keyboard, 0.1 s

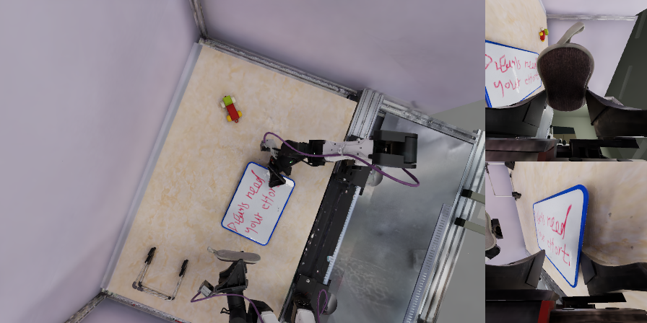R 122 1073 -22, -69 58 -43, 25 75 62, 72. L -8 922 -296, -16 0 99, -3 -100 -1, 82. Camera 1126, 0 100 4, 100 0 0

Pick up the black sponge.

R> d3 f1 w6 L> d5 w13 e1 x6
